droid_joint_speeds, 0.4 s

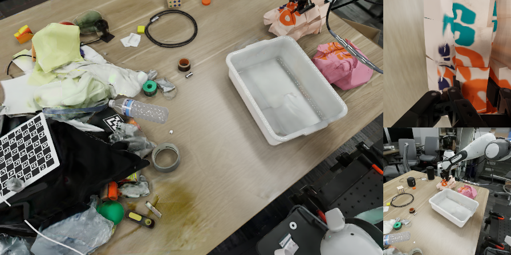R joints -26 63 7 -63 -9 137 -100, 754 -291 95, 17 -6 -98, -98 11 -18, 35. Camera 245 499 794, 38 -25 -89, -55 -84 0

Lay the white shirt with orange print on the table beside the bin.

[0.00, 0.08, 0.00, 0.07, 0.00, 0.01, 0.00, 1.00]
